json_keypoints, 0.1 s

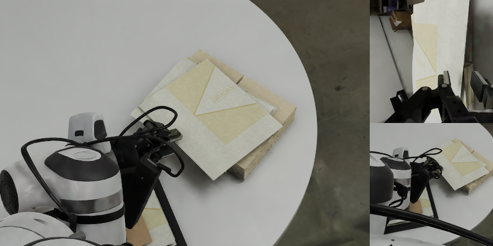R 579 140 76, 42 -76 -49, -26 42 -87, 34. Camera 1 217 1032, 54 -9 -84, -17 -98 0
{"arm": {"points": [528.8, 231.1, 135.0, 586.3, 128.5, 99.2, 572.5, 151.3, 52.4]}}

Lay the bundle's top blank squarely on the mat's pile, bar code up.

{"arm": {"points": [537.4, 215.4, 129.1, 596.5, 113.9, 92.5, 582.6, 137.0, 45.8]}}
